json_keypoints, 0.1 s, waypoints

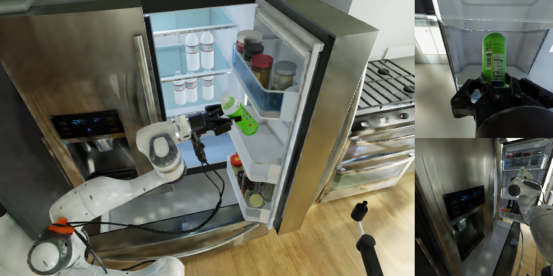R 438 -314 764, 8 -99 15, 100 7 -1, 58. Camera -268 -109 1322, 73 -11 -68, -17 -99 -2
{"arm": {"points": [428.6, -195.5, 746.3, 399.0, -316.7, 764.7, 476.3, -310.9, 763.6]}}

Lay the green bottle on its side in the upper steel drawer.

{"arm": {"points": [396.9, -151.4, 794.2, 390.8, -272.3, 783.5, 428.5, -268.2, 782.5]}}
